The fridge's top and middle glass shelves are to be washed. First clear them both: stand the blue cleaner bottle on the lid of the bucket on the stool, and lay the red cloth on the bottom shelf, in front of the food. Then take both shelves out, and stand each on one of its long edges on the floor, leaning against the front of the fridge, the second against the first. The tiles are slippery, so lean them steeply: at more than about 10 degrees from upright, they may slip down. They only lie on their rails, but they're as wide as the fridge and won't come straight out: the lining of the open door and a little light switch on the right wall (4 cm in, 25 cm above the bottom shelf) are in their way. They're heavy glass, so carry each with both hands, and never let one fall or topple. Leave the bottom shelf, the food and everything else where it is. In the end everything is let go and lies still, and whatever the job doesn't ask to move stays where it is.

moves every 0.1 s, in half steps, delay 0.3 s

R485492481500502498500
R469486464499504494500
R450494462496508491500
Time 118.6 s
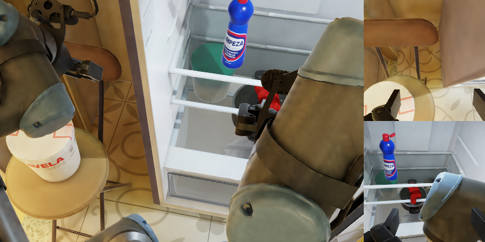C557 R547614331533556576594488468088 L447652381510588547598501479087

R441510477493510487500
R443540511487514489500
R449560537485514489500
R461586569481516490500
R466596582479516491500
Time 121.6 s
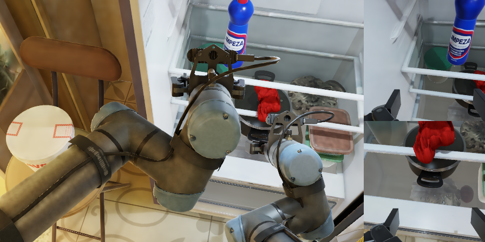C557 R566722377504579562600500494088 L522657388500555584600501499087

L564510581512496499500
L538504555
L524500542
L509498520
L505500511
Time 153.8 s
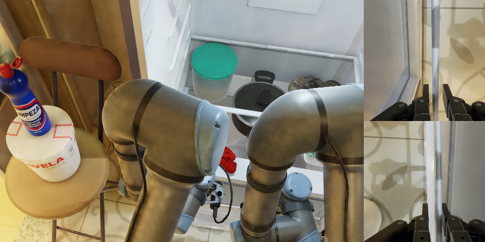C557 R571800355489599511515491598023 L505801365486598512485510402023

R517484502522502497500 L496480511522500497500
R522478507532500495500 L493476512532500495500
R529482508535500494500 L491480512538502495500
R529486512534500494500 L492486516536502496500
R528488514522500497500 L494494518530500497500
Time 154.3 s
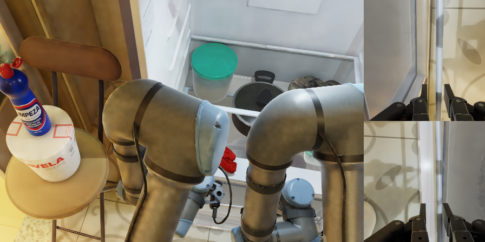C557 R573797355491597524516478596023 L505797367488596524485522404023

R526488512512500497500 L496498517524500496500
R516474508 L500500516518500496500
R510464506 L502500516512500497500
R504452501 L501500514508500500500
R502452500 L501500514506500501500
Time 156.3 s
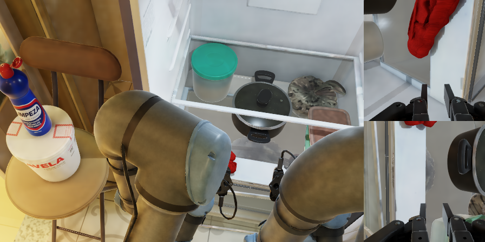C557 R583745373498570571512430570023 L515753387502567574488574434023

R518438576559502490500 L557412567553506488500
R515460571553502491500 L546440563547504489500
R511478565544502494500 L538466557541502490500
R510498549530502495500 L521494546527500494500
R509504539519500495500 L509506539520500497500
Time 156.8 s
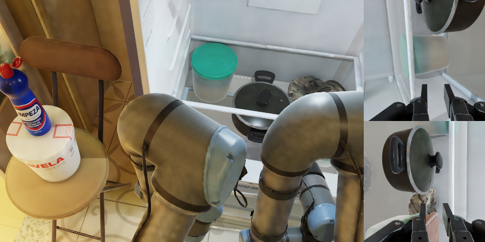C557 R587731390502531595506405531023 L528732402511531594494595470023

R507506519510500498500 L499508521508500500500
R504502507 L500504508
hold
hold
hold
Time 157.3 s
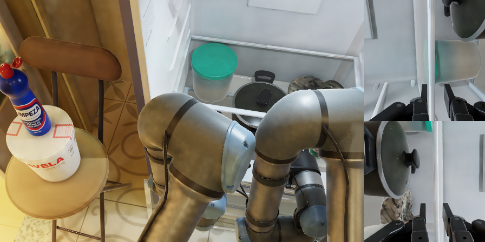C557 R588731397503516599504401516023 L531732409512517598497599484023

hold
R502500518506500499507 L503500512506500499508
R506500535512500497507 L508500525514500497508
R510500553519500495507 L511502538519500495507
R513500556521500495500 L512502542522500497500
R509502547519500495500 L509502537518500498500
R508502533514500497500 L506502527514500499500
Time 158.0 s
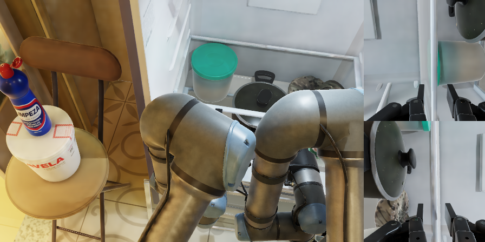C557 R589731403503510599502401510030 L532731413512510599499600490030

R504502516506500499500 L503502514506500499500
R503500505 L501504506
hold
hold
hold
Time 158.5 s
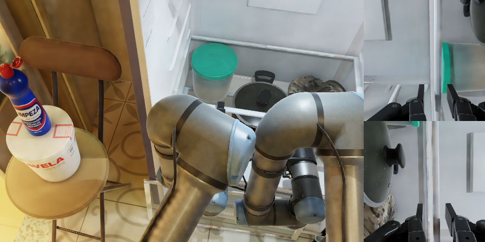C557 R590731410503500600500400500030 L534731418512500599500600500030

hold
R502498500500502500470 L498500500500500500488
R502498500500502500470 L498500500500500500488
R500500500500500500471 L500500498500500500488
R498500499500498500485
R496498484500500500490 L497498488
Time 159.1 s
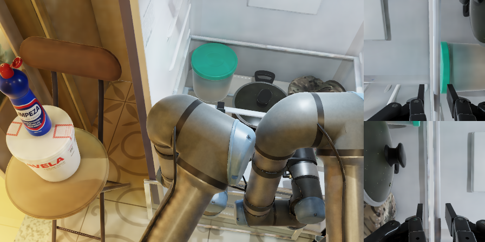C557 R591731410504500600500400500015 L533732418512500599500600500019

R496496472500500500490 L493498479
R491494455500500500490 L490494465
R489496445 L488492460498500500500
R488496449498500500490 L491492461
R490498459 L493494469
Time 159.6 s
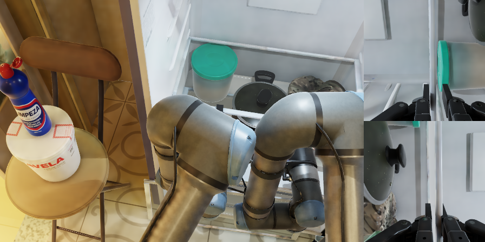C557 R590730406503500600500400500011 L532732415512500599500600500018

R495498481 L496496484
R498498490 L498496492
hold
hold
hold
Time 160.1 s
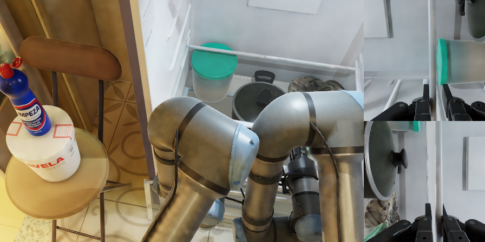C557 R588729398503501600500400501010 L531731409512501599499600499018

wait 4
R500498500 L500498500500500500482
R500494500 L500494500500500498482
R500476500497500497490 L500484500497500497483
R500460500496500493490 L500476500497500495490
R500434500497500486490 L500462498497498488490
R498420500500500484490 L500456498498498484490
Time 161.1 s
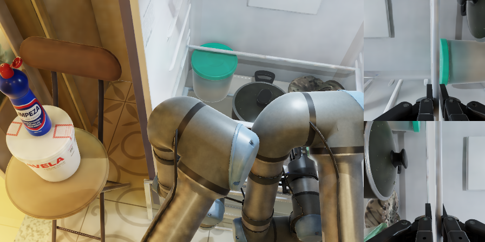C557 R588729398503502600500400502010 L531729409512501599501600498010

R494400499499498480490 L497448497497498478490
R490396500496498476490 L495448495494498477490
R488388493490498476490 L496442484490498476490
R490386486486498477490 L498436476486498477490
R495402479484498483490 L502440467484498483490
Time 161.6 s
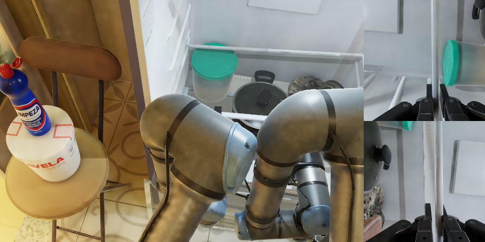C557 R587710398503505600486401505011 L530720408511503599514599495011

R497420478483498490490 L502448465483498488490
R498436476482498494490 L503456462482498494490
R500436473484498493490 L503454460484498493490
R499442471485498495490 L502456458483498496490
R497446470485498497490 L500456457483500496490
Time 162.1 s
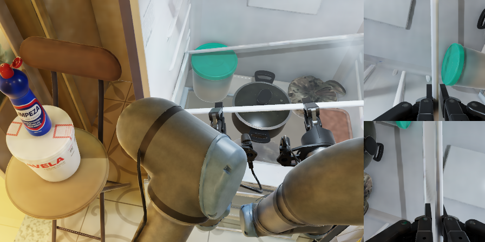C557 R586690393503518598474405518011 L530708401511515598526595483011

R497448468484498500490 L496454456483500498490
R494448466484498500490 L493452454484500500490
R494450466482500502490 L493452452484498502490
R492454465482500502490 L490454451482498502490
R491458463482500502490 L490458449482498502490
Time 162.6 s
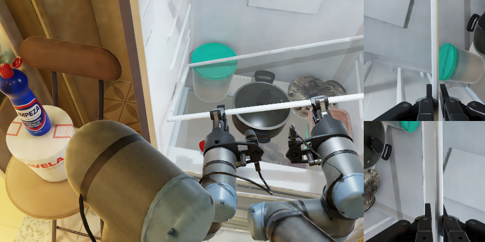C557 R585679386502532595472409531011 L530698391510529595528591469011

R491460461482498502490 L490460447480500503490
R491464461480500503490 L489464445478500503490
R488470460479500505490 L487468444478500503490
R488478458477500506490 L487476444476500502490
R490484457477500506490 L487480444476500502490
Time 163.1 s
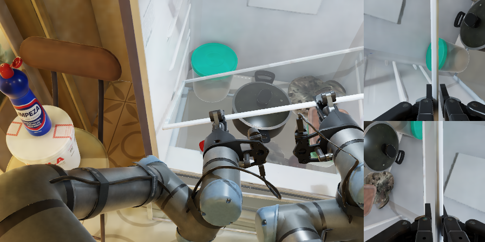C557 R583671377501547588473415545011 L528689379509544589526586455011

R488490458474500504490 L486484442472500503490
R487492456474502504490 L484486442472500504490
R487500452470502505490 L483492438468502505490
R486506448468502505490 L481496437468502505490
R482516443465504506490 L478504433465504506490
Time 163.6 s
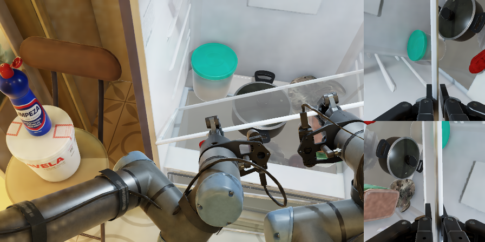C557 R580669367499565576477426563011 L524685365507563578523575438011

R480522441463506507490 L476508434463504507490
R474540442462508511490 L470518441459506510490
R471550445464508513490 L463524449462508511490
R465576455465512517490 L458544471465512517490
R465594463467516518490 L457558485467516518490
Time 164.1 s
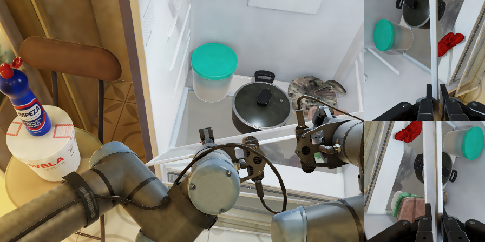C557 R576675354497584554483446583010 L519687349505583556517555418011

R469624474467520518490 L465588506467518518490
R474640477469520516490 L472610513467520516490
R482652486474520512490 L483630523472520513490
R486654491478518509490 L486638526478518509490
R488656503483514508490 L491646531483514506490
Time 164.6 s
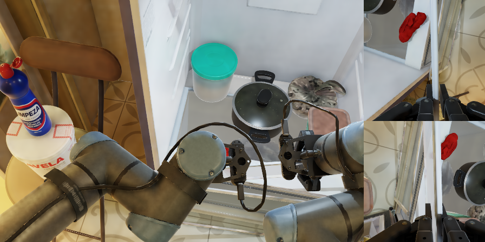C557 R569700346490595530500469595010 L510703347498595531501531405011

R490656511485510506490 L491648533485510506490
R491654514485508506490 L493650532484508504490
R491654514482506504490 L494650528482506504490
R490648511484504504490 L493646522486504501490
R491642506488504503490 L492642516488504501490
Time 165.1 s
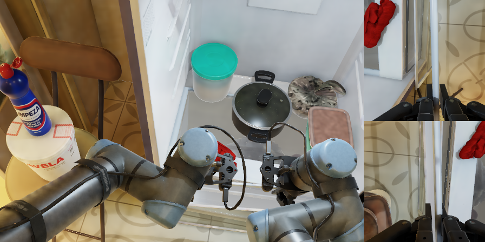C557 R566735347487598518512484598010 L508736353495598517488516402011

R491632504492504502490 L491634514492504500490
R490630502494504501490 L493630512494504501490
R493626506 L495626512
R497626507 L498626511
R501610512 L501610514
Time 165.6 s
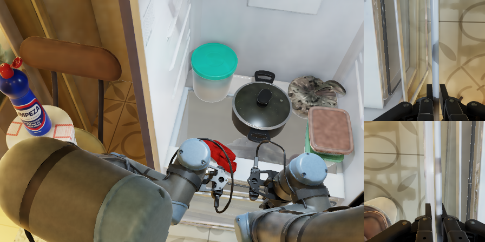C557 R564768349486598510515492599010 L506768357494599508485507401010

R503596514 L504596516
R503570514 L504570516
R502556510 L503556512
R501532506 L502532510
R501522504 L502522508
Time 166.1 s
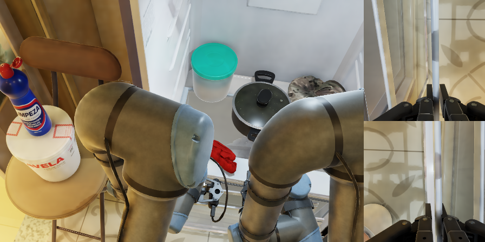C557 R564792351486599509516493599010 L506793360494599508485507401010

R500508502 L501510506
R500504502 L501504504
hold
hold
R500502500 L500502502
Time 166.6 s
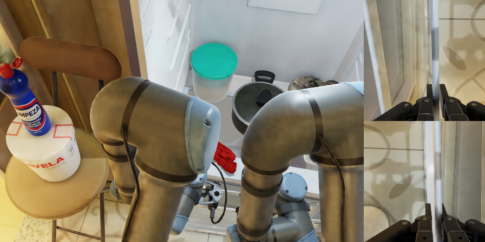C557 R564797352486599509516493599010 L506797361494599508485507401010

R500504500 L500504502
R500506500 L500506502
R500506500 L500506502
R500506500 L500506502
R500506500 L500504502
R500506500 L500506502
R500506498 L500506502
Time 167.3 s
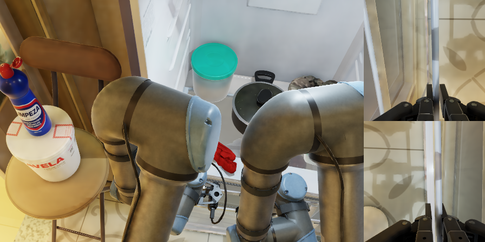C557 R564798352486599509516493599010 L506798361494599508485507401010

R500504498 L500506502
R500500500 L500500500
hold
hold
hold
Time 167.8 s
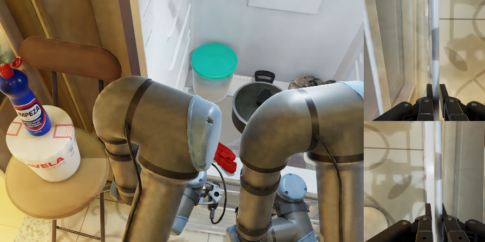C557 R564799352486598510516493598011 L506799361494599508485507401011

hold
R500500502500500500514 L500500502500500500514
R500500502500500500512 L500500500500500500512
R500500500500500500512 L500500500500500500512
R500498500500500500505
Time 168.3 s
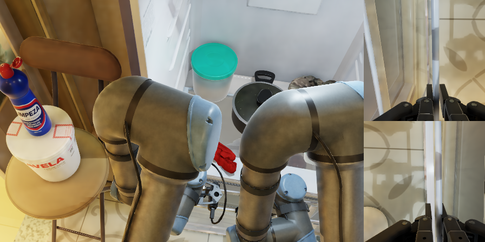C557 R564799352486599509516493599010 L506799361494599508485507401011

R506494507506500499500 L500494510506500499500
R512490516512500497500 L498490519512500499500
R522484515524500496500 L495484522524500496500
R529480510532500495500 L490480517532500497500
R534482506532500495500 L489482513534500494500
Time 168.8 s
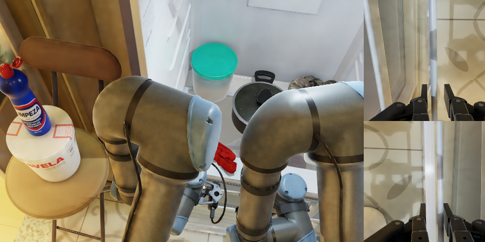C557 R565797354486598513515489598023 L506798363495599512485511402023

R535488510528500496500 L488488517532500497500
R529494512520500497500 L492494516524500496500
R523498511514500497500 L493498516520500497500
R515498511508500498500 L499498513512500497500
R511498512506500499500 L499498513508500500500
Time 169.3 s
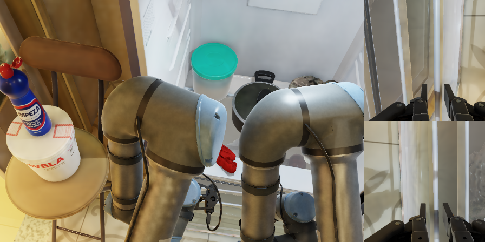C557 R572793357489593535515466593023 L504794368498593536486536408023

R504488509 L500486508
R501480506 L502478508
R500456500 L500456502
R501440494 L500442498
R501440494 L499440496
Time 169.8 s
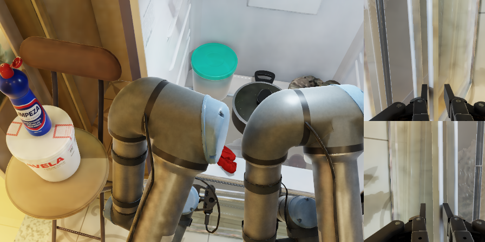C557 R574791360490591539514462592023 L504792371499591542486541410023

R499452494 L499452496
R499476496 L499474496
R500490498 L499490496
hold
hold
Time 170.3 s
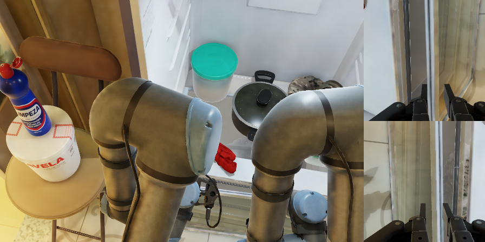C557 R574780359490591539514462591023 L504780371499591542486541410023

R500480498500500500540 L499480496498500500540
R499458494500500500540 L499458494498500500540
R498424492500500500540 L498426492500500500540
R498412490500500500540 L498412490500500500540
R499420494500500500540 L500420492500500500539
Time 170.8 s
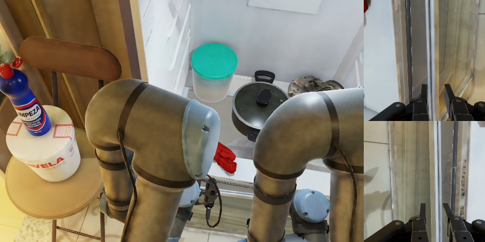C557 R574777358490591539514462591034 L504777370499591541486541410036

R499440494500500500529 L501440494500500500526
R500472498500500500517 L499472496500500500514
R498486500 L500488498
hold
hold
